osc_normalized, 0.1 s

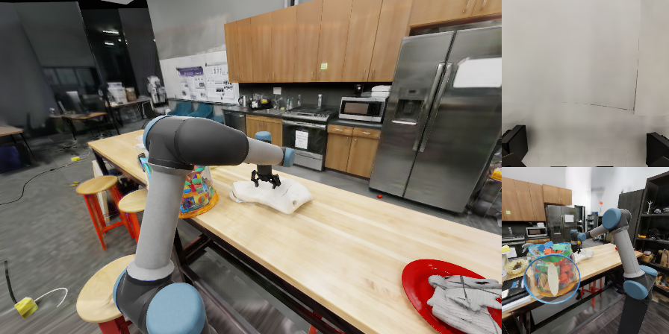R 664 107 29, 0 0 -100, 2 -100 0, 85. Camera -133 -303 588, 77 47 -43, 50 -87 -6

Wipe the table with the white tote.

[0.003, 0.038, 0.000, 0.000, 0.000, 0.000, -0.99]
